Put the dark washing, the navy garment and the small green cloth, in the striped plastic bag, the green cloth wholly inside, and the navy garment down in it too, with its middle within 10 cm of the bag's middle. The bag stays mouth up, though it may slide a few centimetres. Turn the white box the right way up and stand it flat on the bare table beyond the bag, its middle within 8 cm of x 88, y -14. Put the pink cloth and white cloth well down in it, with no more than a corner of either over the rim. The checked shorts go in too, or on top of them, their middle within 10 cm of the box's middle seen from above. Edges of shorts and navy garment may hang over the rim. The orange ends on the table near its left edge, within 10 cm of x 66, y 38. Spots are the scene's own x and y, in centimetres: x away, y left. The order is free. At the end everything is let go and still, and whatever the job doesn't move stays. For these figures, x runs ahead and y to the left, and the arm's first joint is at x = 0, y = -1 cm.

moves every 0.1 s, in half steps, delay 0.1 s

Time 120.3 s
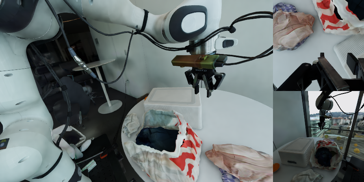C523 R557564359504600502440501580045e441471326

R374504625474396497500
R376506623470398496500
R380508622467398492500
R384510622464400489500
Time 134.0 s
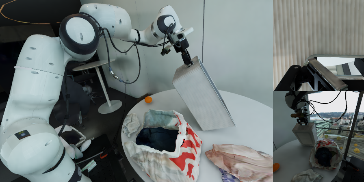C523 R573552415535592484540501592070e450489356

R362542527487500466518
R356550528487500466518
R356558528487498466518
R391574517487498466518
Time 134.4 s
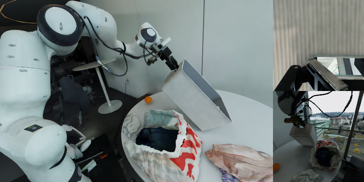C523 R556557422551583476541501591070e437481355

R424590504486498464518
R486602479487498466518
R537612461487498466518
R577614448488498470518
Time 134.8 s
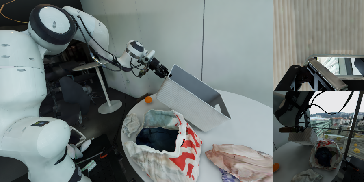C523 R546567424564571471541501591070e431480357

R598610449488498472518
R602604456489496474518
R602598464489496474518
R604594470491494473518
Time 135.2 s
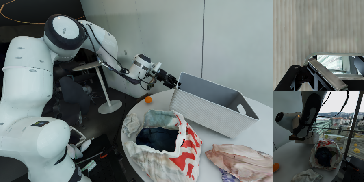C523 R559581414572560466542501591070e434488365

R607594475491494473518
R606598480489494474518
R604602480488494472518
R598606486488494472518
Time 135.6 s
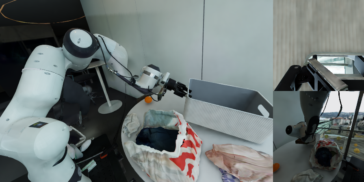C523 R573594407578550463543501590070e440500373

R591608490488492472518
R568594500489492476518
R548580508492490479518
R529562515493490483518
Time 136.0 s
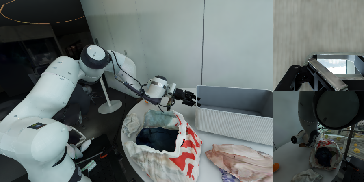C523 R584607402583539460544501590070e446515379

R515546519494492485518
R509530518497492488518
R506516515498494492518
R502512514498494494518
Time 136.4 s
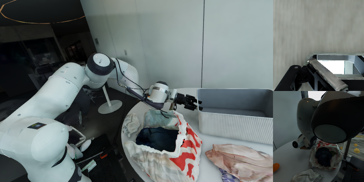C523 R587613403585533460542501591070e447524382

R499514511499494496518
R499514511499496496518
R498514509499496496518
R498514509499496498518
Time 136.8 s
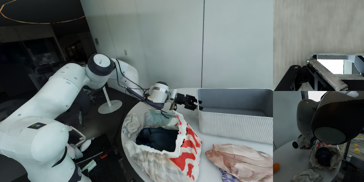C523 R587613403586532460542501591070e447524382

R496514507499496498518
R495514505502498499518
R495514503502498501518
R494514502502500501518
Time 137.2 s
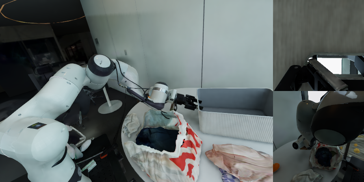C523 R588613404587530461540501592070e447525383

R494514502502500501518
R494514502502500501518
R496506501501500502472
R498500501500500500472
R498500501501500502472
